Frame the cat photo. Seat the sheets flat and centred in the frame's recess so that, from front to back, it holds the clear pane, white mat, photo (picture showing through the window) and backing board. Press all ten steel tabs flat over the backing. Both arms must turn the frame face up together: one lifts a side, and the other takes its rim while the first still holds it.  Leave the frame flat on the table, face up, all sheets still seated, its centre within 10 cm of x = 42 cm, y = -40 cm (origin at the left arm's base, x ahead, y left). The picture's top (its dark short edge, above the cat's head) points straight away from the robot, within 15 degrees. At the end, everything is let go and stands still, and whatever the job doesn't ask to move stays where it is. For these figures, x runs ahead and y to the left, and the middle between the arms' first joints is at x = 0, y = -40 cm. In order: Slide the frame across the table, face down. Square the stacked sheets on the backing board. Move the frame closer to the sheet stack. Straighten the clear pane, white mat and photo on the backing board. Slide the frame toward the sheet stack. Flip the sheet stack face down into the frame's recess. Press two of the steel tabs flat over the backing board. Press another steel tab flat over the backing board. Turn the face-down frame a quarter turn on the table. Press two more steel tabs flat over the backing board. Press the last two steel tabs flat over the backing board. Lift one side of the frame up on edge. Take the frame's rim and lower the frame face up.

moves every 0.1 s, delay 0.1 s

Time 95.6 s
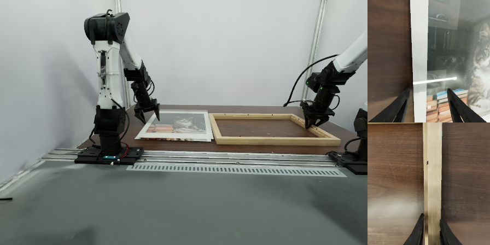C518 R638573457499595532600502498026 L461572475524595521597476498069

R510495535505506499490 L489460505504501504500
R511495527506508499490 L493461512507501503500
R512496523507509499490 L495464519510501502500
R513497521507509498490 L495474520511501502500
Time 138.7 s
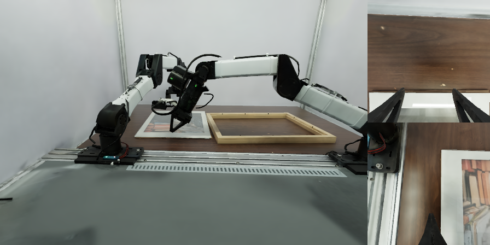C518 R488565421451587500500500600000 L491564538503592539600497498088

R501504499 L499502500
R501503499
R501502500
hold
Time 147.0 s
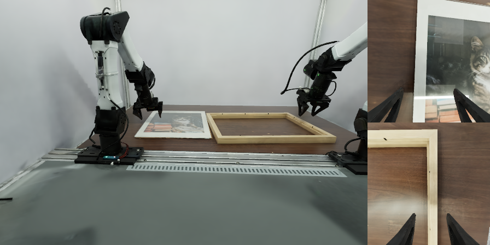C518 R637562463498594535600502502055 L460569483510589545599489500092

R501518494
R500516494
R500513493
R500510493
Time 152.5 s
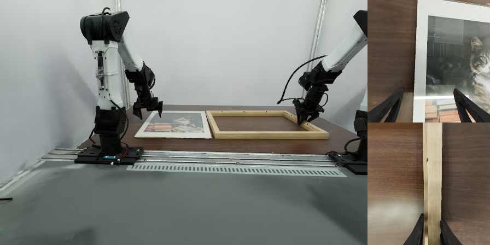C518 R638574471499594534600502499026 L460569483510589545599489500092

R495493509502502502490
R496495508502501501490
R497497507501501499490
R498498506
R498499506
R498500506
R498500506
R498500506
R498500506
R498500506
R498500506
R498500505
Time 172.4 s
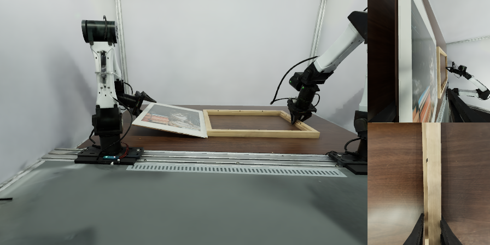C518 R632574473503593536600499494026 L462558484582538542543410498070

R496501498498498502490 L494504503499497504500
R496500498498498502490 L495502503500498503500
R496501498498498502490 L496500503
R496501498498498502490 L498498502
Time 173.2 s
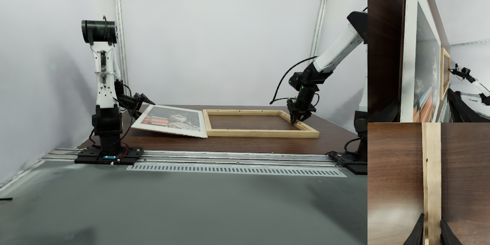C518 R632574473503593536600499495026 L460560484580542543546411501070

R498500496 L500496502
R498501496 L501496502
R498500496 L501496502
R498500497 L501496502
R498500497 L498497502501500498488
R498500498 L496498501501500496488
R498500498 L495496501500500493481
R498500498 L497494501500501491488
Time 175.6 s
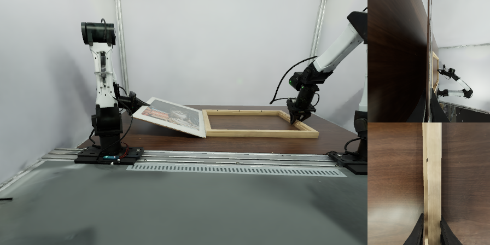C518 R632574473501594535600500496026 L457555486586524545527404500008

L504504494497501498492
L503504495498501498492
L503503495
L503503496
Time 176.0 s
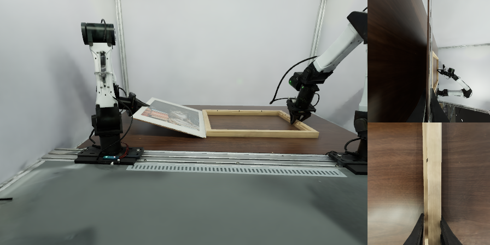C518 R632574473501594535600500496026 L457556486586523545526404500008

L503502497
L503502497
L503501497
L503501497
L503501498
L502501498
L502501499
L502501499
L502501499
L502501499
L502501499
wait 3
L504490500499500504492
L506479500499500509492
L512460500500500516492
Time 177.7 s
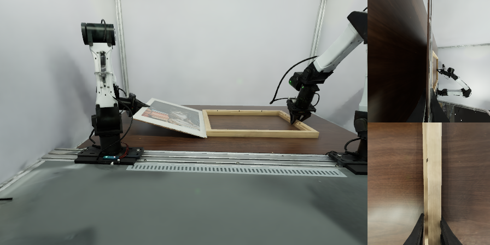C518 R632574473501594535600500495026 L458555485586524545527404500008

L517445500500500522492
L521437500500500525492
L522435499500499526492
L525435498500499525492
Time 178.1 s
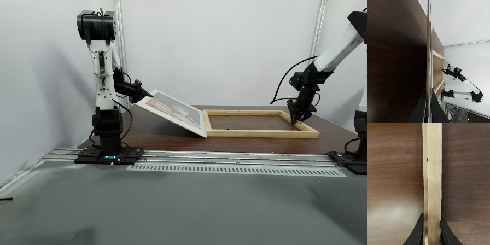C518 R632574472501594534600500495026 L464540485578544544549413500008

R499500502 L527434497500499525492
R499500502 L529433496500498524492
R499500502 L531431495501498524492
L529432494501497523492
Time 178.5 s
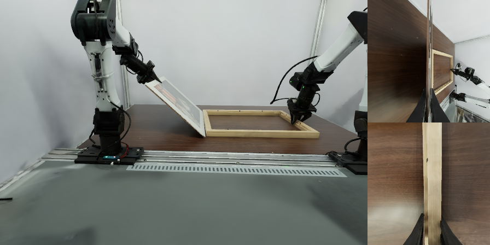C518 R632574472501594534600500495026 L475523486564564542572430498009

L527432494503496522492
L521436498505499521492
L517438501508501520492
R501500502 L511441500511506517492
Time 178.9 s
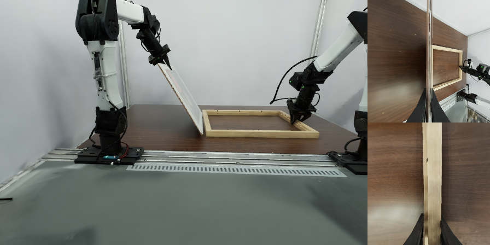C518 R631574472501594534600501496026 L487510481548581535587450496009

R502500502 L508443499514510516492
R502500502 L505448497516514514492
R502500502 L505451497518516513492
R502500501 L506458496520518512492
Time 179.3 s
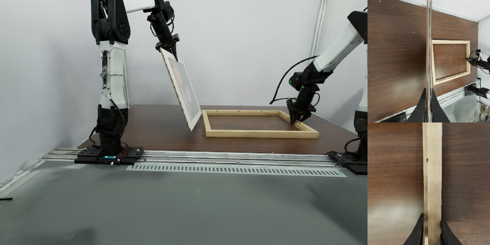C518 R631574472501594534600501496026 L493501477538588529592466483009

R502500501 L509462494521519510492
R502501501 L511465490522520509492
R502500501 L513466487523521507492
R502501501 L514466483523521505492
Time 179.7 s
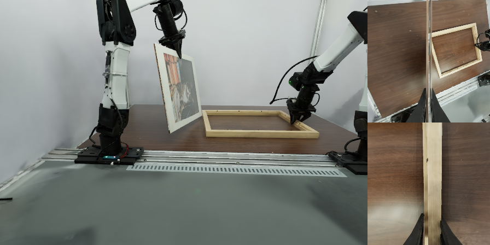C518 R631574472501594534600501496026 L497500469530592526591482462009

R502500501 L515464481524521502492
R502501501 L510462489522516497492
R502500501 L509461487520515494492
L509462489519514492492
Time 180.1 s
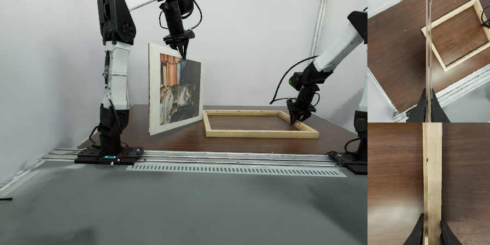C518 R631574472501594534600501496026 L500500460524593526584494445009

L512463490519513491492
L513464492519512490492
L512463498517510488492
L513464502517509487492
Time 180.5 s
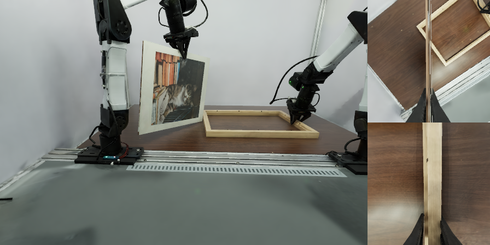C518 R631574472501594534600501496026 L501499453522594527577500436009

L514464505516508486491
L515465504516508485491
L515464503516507485491
L516464503515508484491
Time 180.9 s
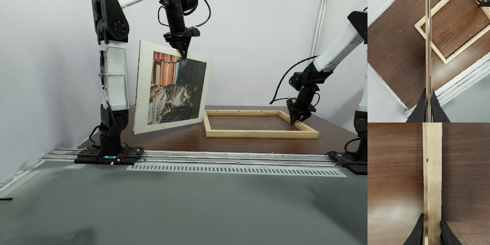C518 R631574472501594534600501496026 L501499450521594526574502433009

L517463504515507484491
L517464507515506483491
L517464509515505483491
L517464511514505482491
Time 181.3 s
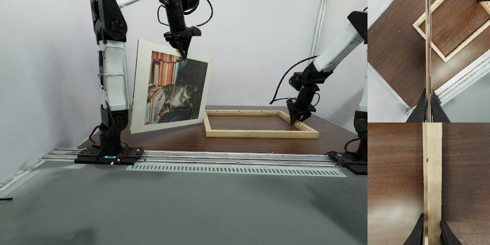C518 R631574472501594534600501496026 L501499448520594527572504430009

L517464513514504482491
L517464513514504482491
L517464513514504482491
L517465514513503482491
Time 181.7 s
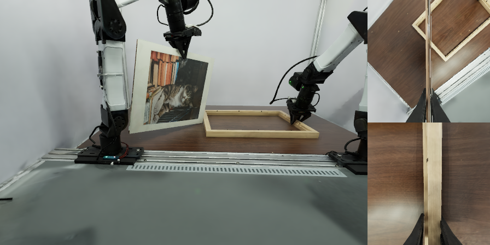C518 R631574472501594534600501496026 L500498447521594527570505429009

L519468515513502483491
L522473518511501484491
L524478520510500485491
L524480521509499486491
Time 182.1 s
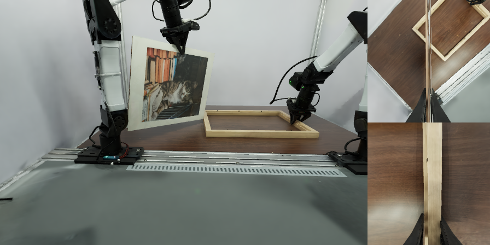C518 R631574472501594534600501496026 L499495446526592529568504427009

L523482520509499487491
L506492518507495497492
L492504513504493506492
L486510509502493509492
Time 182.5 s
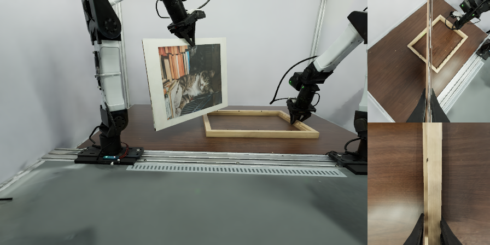C518 R631574472501594534600501496026 L509487449545583533565495424009

L486511508501493509492
L487511506501494508492
L490510505500495507492
L493509503499496505492
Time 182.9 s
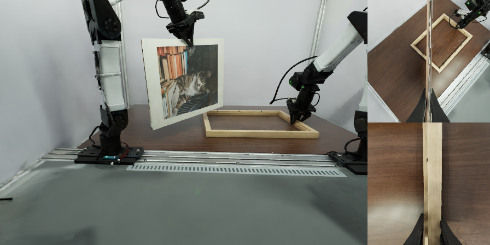C518 R631574472501594534600501496026 L507488450540584536567500426009

L496507502499498504492
L499506501
L500504500
hold
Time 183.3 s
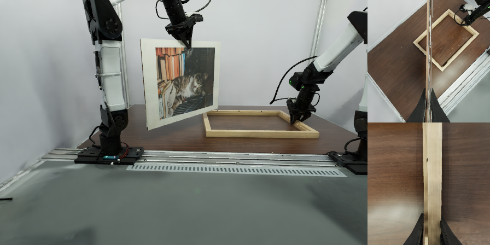C518 R631574472501594534600501496026 L505490451536586537569502428009

hold
hold
hold
hold
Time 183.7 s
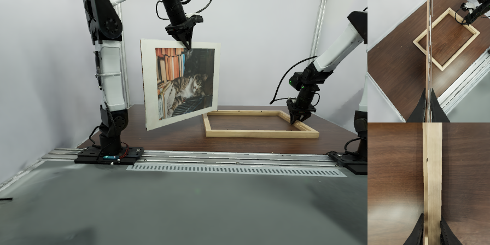C518 R631574472501594534600501496026 L505490451535586536569502428008

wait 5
R494497501501500501490
R487494502502500502490
R476495500
R466495498
R458495495
R456495493501502502490
R458495493501504502490
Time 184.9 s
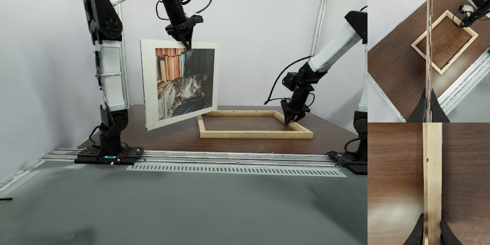C518 R621574471499594534600501499026 L505490451536586536569502428008

R459494493501505502490
R460494492501505502490
R460494491501505502490
R461494491501505502490
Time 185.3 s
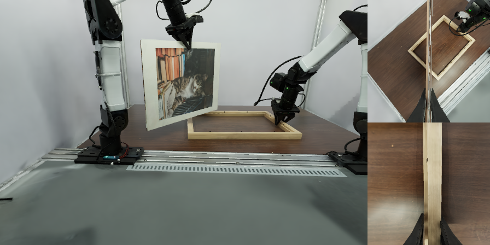C518 R608574469499594535600501499026 L506490451536586536569502428008

R462494492501505502490
R469494494501505502490
R476494495501505502490
R489497495500505500490
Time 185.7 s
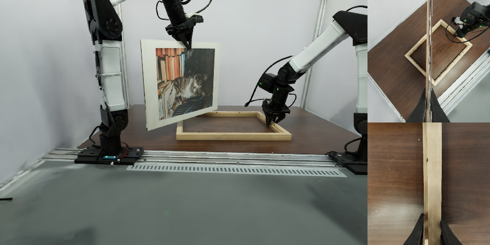C518 R599574467499594535600501499026 L506490451536586536569502428008

R497499494499505499490
R501499495499504499490
R501499496499504499490
R501498496500504499514
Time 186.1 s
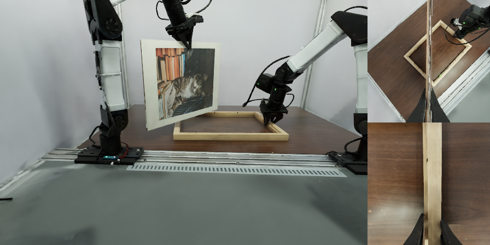C518 R597574466500594535600501499026 L506490451536586536569502428008

R501498496500504499507
R501495496500504499521
R499490498501504501513
R500472499501503502510
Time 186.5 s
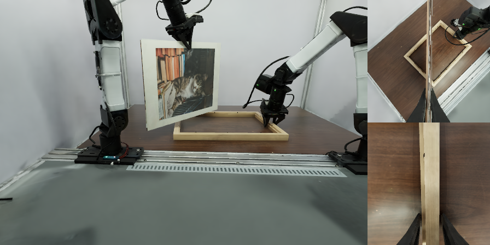C518 R599575465504594534600497497047 L506490451536586536569502428008

R498453499501502503500
R505448502499496503500
R511448506499489504500
R521461504497483503500
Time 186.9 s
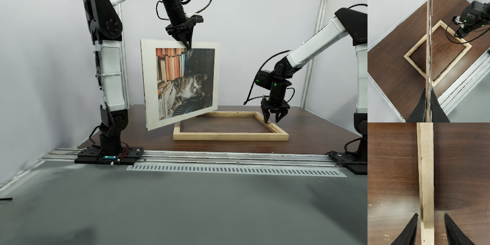C518 R600566465504595531600496500047 L506490451536586536569502428008

R529474501494479501500
R527479500494475501500
R523477502495473502500
R521474505496472503500
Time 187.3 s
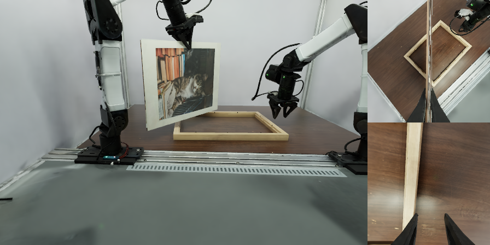C518 R611564465503598521598493518047 L506490451536586536569502428008

R521472506497472503500
R522473505497472503500
R523476503496472503500
R523478502495472502500
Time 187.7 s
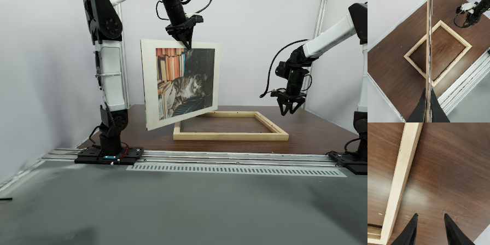C518 R620560467499599515591494541047 L506490451536586536569502428008

R524480502495472502500
R522484501494473502500
R519487500494475502500
R515489498495479502500
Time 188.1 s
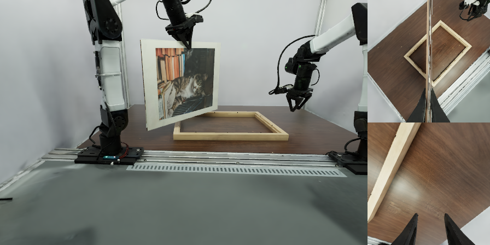C518 R630556469498600509579496561047 L506490451536586537569502428008

R506489498497485503500
R504489498498488503500
R503489500499490504500
R505489502499491504500
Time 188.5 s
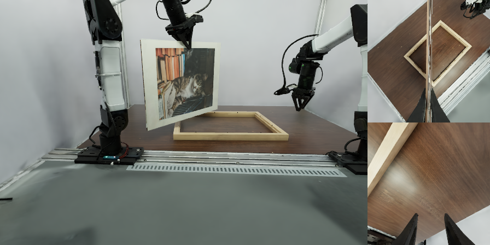C518 R633556468499600504570498571047 L506490451536586537569502428008

R506490502499492504500
R506490502499492503500
R505490501499493503500
R503490501500494503500
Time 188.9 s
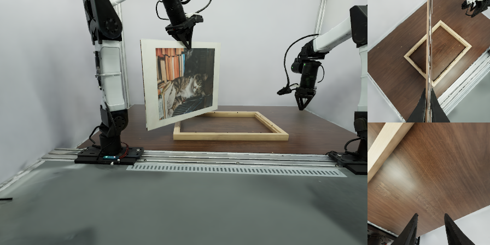C518 R636555469499600501564500577047 L506490451536586537569502428008

R501490501501497504500
R499491500501498504500
R498491501502500504500
R497491502502500504500
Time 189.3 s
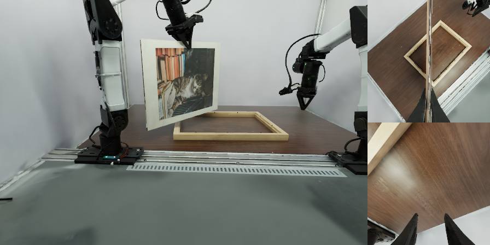C518 R637555468499600499561501579047 L506490451536586537569502428008

R496491502502501504500
R497492502502501503500
R497494501
R498496500
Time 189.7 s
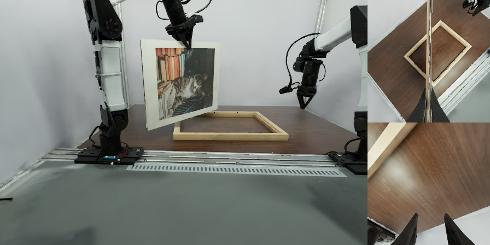C518 R636554469497600500561502579047 L506490451536586537569502428008

R499496500
R500496500
R500496500
R500496501
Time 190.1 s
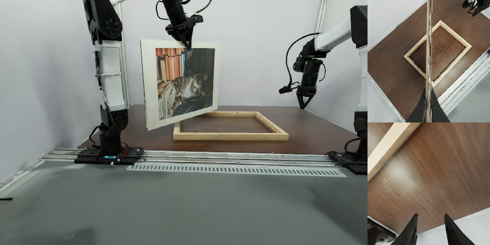C518 R636554469496600500561503579047 L506490451536586537569502428008

R501496501
R501497501
R501498500
hold
hold
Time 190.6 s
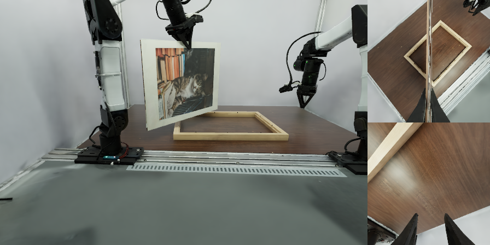C518 R636553469496600501561502579047 L506490451536586537569502428008

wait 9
R500501500500493499500 L504501501502502502492
R500501500500486499500 L508503501505504504492
R500501500499479499500 L514501502509508508492
R500501500499475499500 L521499503513512512492
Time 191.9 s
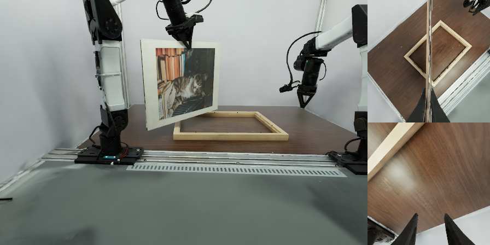C518 R636553469496600501556502583047 L506490450536586537567504426009

R500501500499472499500 L526498506516514515492
R500501500499471498500 L527496509518514517492
R500501500499471498500 L525497509520513517492
R499501501499471498500 L521497508521513518492
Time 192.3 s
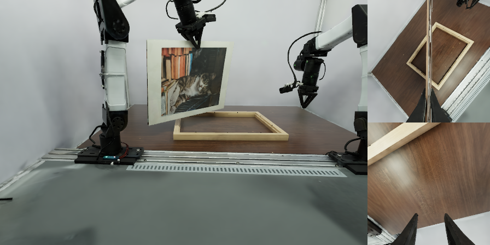C518 R637553469497600500537501593047 L516490449533584543554521419009

R499501501498471498500 L520497508522513517492
R499501501498470498500 L522496510523513516492
R499502500498477498500 L525496511524513515492
R499504499497484499500 L529495511526514513492
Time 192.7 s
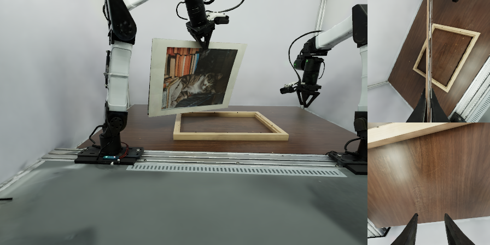C518 R637552469498600501515500599047 L523491448529581551538539416009

R498504499497490499500 L534498511526515511492
R498504499497493499500 L536503511526516510492
R498504499497494500500 L537511510526515509492
R498504500498495500500 L537512509527516507492
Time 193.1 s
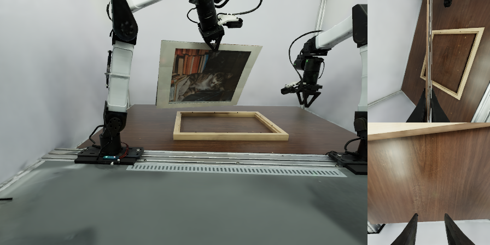C518 R637552469499600500509500600047 L534495447532575558518555419009

R498505500498496500500 L534510507529515503492
R498506499498498500500 L530503507531514499492
R498504499 L523502505532510496492
R498502499 L518502505533507494492
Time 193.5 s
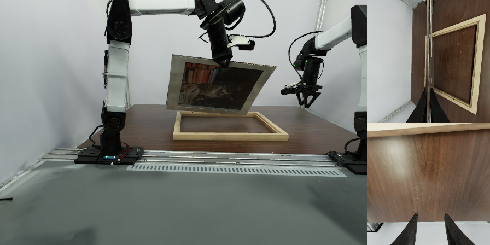C518 R637553469499600499506501600047 L543509445538568563498569427009

L514498506529503493492
L510499505527501493492
L509496505524499492492
L505495504523498492492
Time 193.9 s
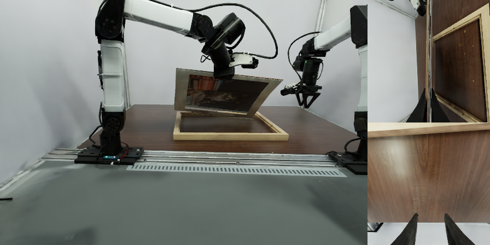C518 R637553469499600498506502600047 L546520443544556570493580441008

L503493503520497493492
L502486505518496493492
L501483505516495493492
L499483506514494493492
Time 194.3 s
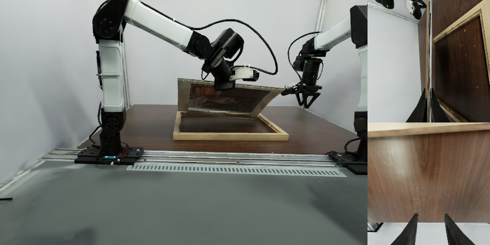C518 R637553469499600498506502600047 L547526441548548574492586449008

L498485506513494494492
L496488505512494496492
L496489505511495497492
L497490504511495497492
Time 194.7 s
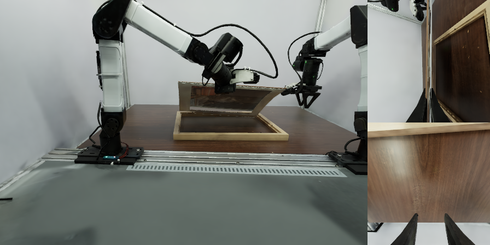C518 R637553469499600498506502600047 L548527441549543576495588453008

L497491504511495497492
L497489504510495497492
L498488505509495497492
L498486505508495498492
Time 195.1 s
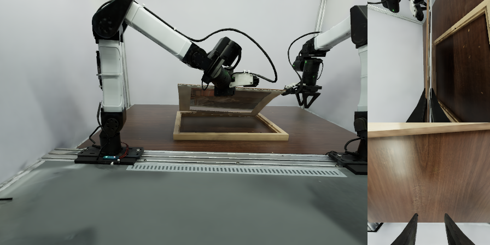C518 R637553469499600498506502600047 L547528440549540577495590456008

L498486505507495498492
L498487505507495498492
L498488504506495498492
L498489504506495499492
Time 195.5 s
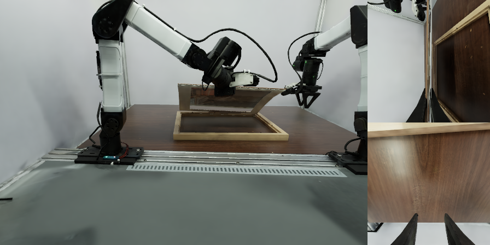C518 R637553469499600498506502600047 L548527440549538578497591458008

L497492505505496500492
L497496505503497501492
L498498504
L499500502
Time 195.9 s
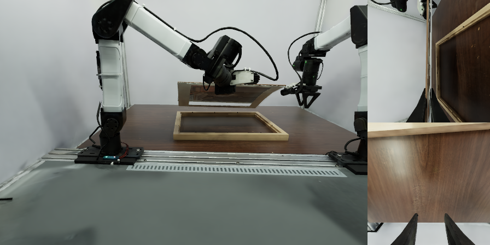C518 R637553469499600498506502600047 L547524441547534582499593462008

hold
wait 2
L503509493499501499492
L505516484499503498492
L505524485499503499492
